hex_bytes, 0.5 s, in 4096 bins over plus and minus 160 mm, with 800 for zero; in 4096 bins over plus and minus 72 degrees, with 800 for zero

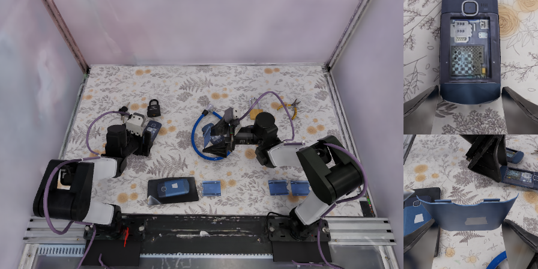R 2 779 429, -100 0 2, 2 3 100, 58. L -243 911 507, 31 54 79, 94 -2 -35, 57. Camera 950, -2 86 50, 100 2 0

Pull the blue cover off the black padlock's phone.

80280380680080880ECE37EA7F88137F9802802D04
